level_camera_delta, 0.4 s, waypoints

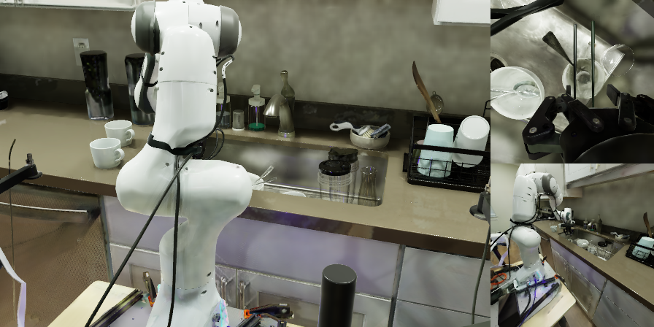R -199 638 1402, 1 100 -3, -98 0 -22, 69. Camera 604, 0 40 92, 100 0 0

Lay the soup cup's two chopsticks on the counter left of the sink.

R498570501503497501499
